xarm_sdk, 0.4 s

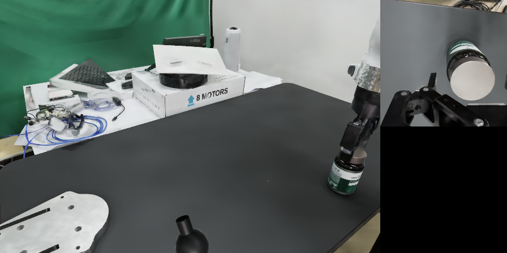R 320 -54 109, 0 -1 -100, -7 100 -1, 84. Camera 148 564 471, 70 -52 -49, -60 -80 0
arm.set_servo_cartesian([319.5, -53.9, 109.3, -179.7, -0.1, -176.2])
arm.set_gripper_position(850)

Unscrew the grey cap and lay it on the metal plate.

arm.set_servo_cartesian([319.3, -53.0, 109.1, -179.8, -0.1, -176.1])
arm.set_gripper_position(405)
